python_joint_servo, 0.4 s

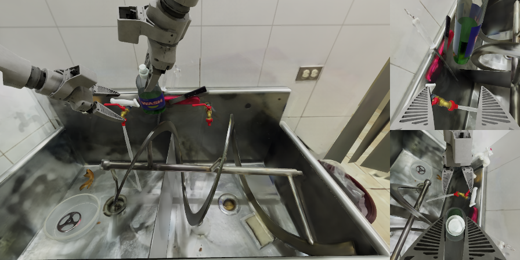R joints 89 -17 -109 -100 74 -41 27, 547 178 672, 46 46 -76, 78 19 59, 43. L joints 35 74 -8 -108 -16 25 -67, 611 326 550, 62 -43 -66, -79 -31 -54, 110. Base. Camera 52 28 838, 81 0 -58, -1 -100 -1
right.servo_j([1.551, -0.303, -1.895, -1.750, 1.284, -0.718, 0.478])
right.gripper.move(0.043)
left.servo_j([0.604, 1.285, -0.134, -1.884, -0.274, 0.445, -1.176])
left.gripper.move(0.110)
base.move(0.000, 0.000, 0.000)

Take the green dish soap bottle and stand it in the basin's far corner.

right.gripper.move(0.000)
left.servo_j([0.580, 1.334, -0.278, -2.056, -0.493, 0.518, -1.194])
left.gripper.move(0.111)
